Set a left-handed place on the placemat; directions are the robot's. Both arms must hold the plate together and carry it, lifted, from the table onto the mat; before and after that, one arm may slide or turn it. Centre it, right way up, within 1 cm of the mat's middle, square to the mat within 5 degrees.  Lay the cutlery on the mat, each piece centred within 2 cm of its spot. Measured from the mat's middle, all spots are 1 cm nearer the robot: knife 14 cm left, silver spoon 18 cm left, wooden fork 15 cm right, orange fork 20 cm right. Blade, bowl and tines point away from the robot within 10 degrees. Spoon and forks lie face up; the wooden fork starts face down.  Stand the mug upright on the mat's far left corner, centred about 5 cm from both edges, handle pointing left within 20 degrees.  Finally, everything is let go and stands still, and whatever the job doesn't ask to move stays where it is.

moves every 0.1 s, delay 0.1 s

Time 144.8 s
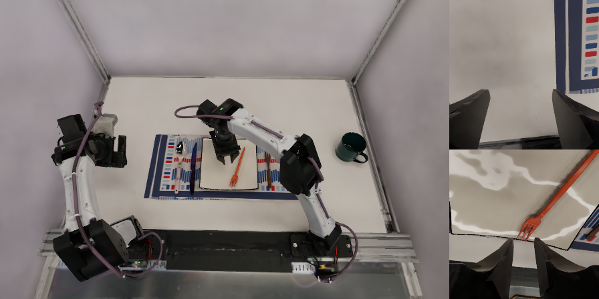C560 R503711356500599511596497526024 L409699349508584554599499487070

R528495488487491498500
R519494488491470497500
R511492489494449498500
R507493490495430498500
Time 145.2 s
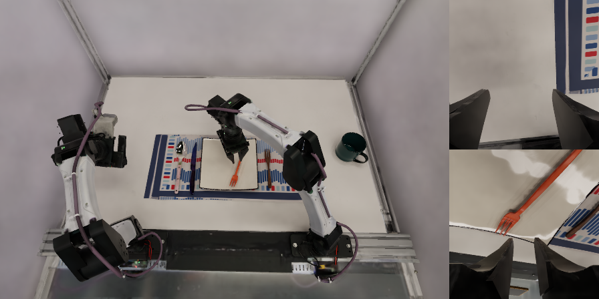C560 R510712357501600503592498540024 L409699349508584554599499487070

R503493490495420498500
R502493492496415498500
R503493494496413498500
R504494495496412498500
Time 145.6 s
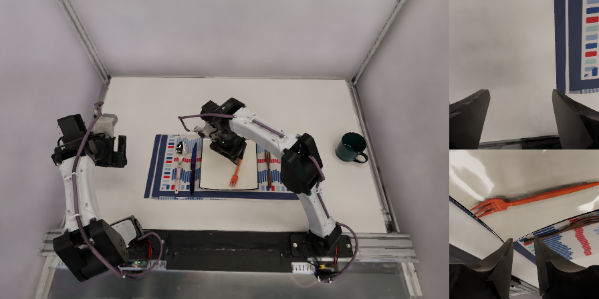C560 R510712356501600502543498590024 L409699349508584554599499487070

R505493495497412498500
R502493496497411499500
R499493498498411500500
R497494500498411500500
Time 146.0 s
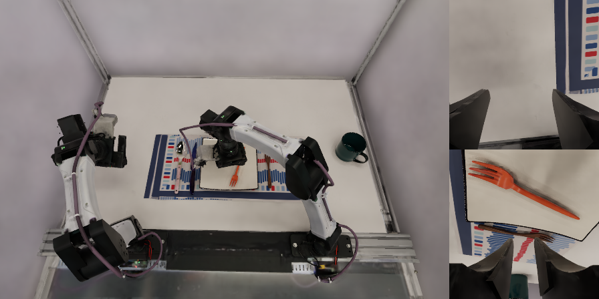C560 R512711354503600499463502593024 L409699349508584554599499487070

R496496500498411500500
R495505501498434500500
R494512500498457500500
R495516501498478500500
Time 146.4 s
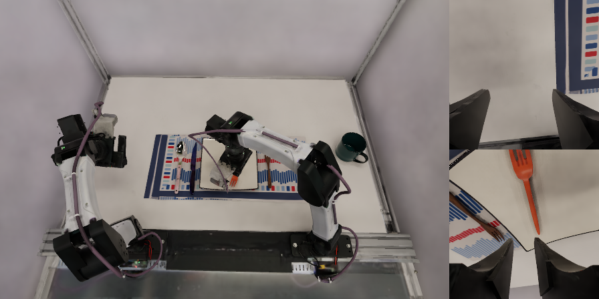C560 R512711355502600500410502544024 L409699349508584554599499487070

R497514500498489500500
R499512499498494500500
R500512498497497499500
R502513497497499499500
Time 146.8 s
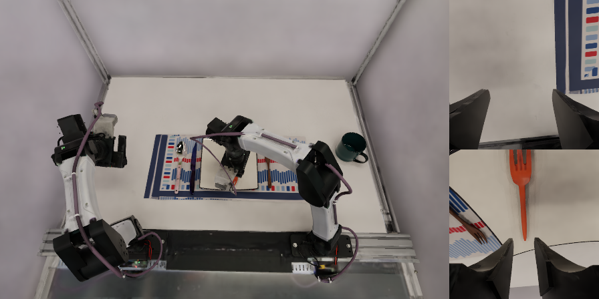C560 R511714356501600501405501531024 L409699349508584554599499487070

R502513496497500499500
R503515495496500498500
R503514496496500498500
R503511496496500498500
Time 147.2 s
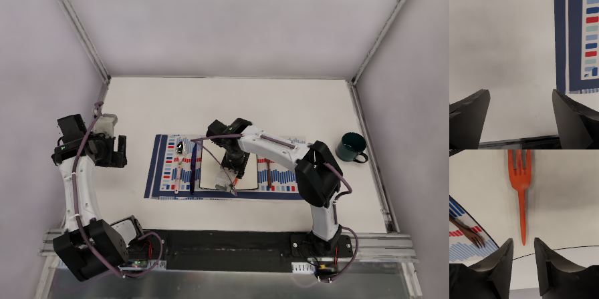C560 R510716356500600501405500531024 L409699349508584554599499487070

R503511495496500498500
R504510495496500497500
R504509495496500497500
R504508494496500497500
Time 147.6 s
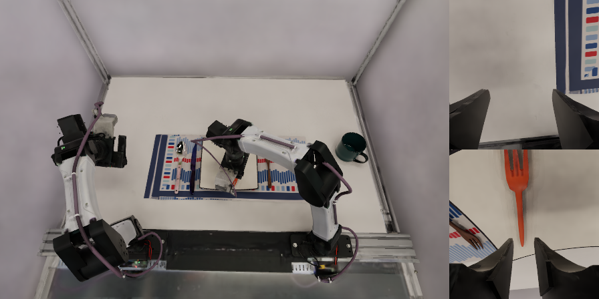C560 R510717356500600502405499531024 L409699349508584554599499487070

R505508494495500497500
R505508494495500497500
R504508495496500497500
R503507495496500498500
R503504496497500499500
R502501497
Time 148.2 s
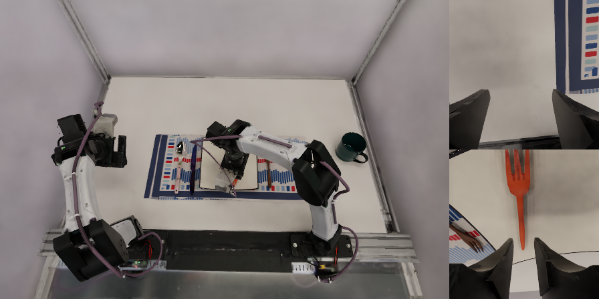C560 R510719356501600500405501531024 L409699349508584554599499487070

R502500498
R501500498
hold
hold
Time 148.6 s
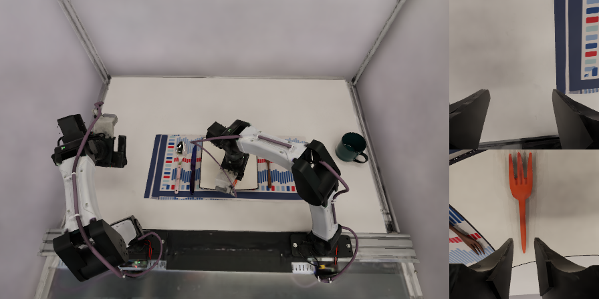C560 R510719355501600499405501530024 L409699349508584554599499487070

hold
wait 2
R500506501
R501513501
R500513501
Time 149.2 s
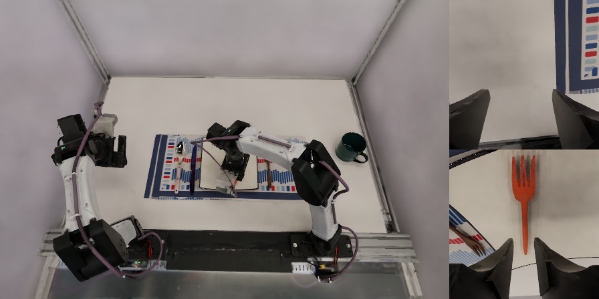C560 R511721354502600498405503530024 L409699349508584554599499487070

R496513504
R493512507503499503500
R493514507503499503500
R494513506502499502500
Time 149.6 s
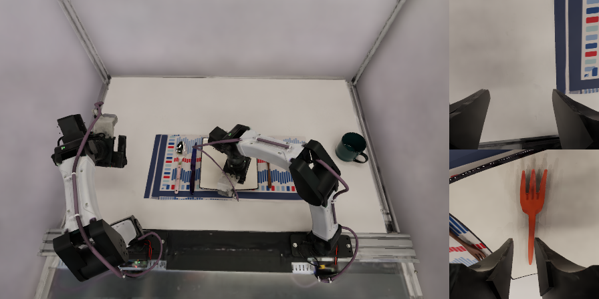C560 R513724353503600497405504530024 L409699349508584554599499487070

R494512507
R493512507
R494513506
R495513505
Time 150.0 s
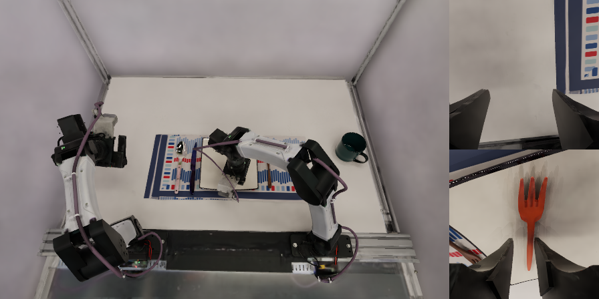C560 R512727353503600497404504529024 L409699349508584554599499487070

R495511505
R495508505
R494505506
R495504505
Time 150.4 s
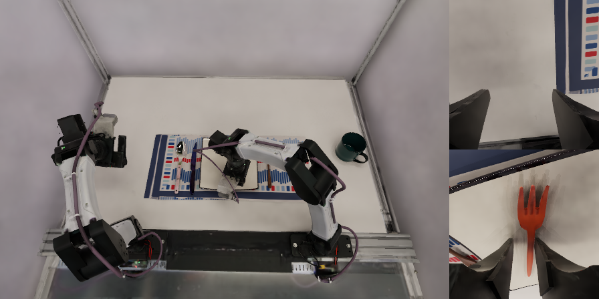C560 R512729353503600497404504529024 L409699349508584554599499487070

R495504505
R495504505
R496504504
R497503503
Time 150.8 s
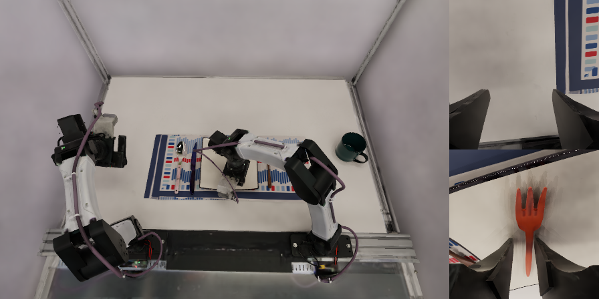C560 R512730354503600498404503529024 L409699349508584554599499487070

R498503503
R498503503
R498502502
R498502503
R498502502
R498502502
R498502502
R498502502
R498502502
R498502502
R498502502501500501476
R498502502501500501476
R498502502500500501485
R501502499499500499494
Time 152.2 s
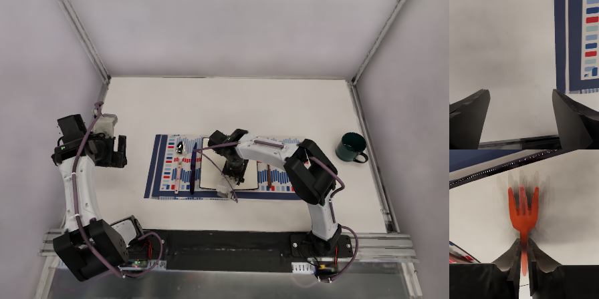C560 R511730355502600499404502529006 L409699349508584554599499487070

R501502499499500499494
R501501499499500500494
R501491499
R501480498
R501461498
R501443498
R503435497
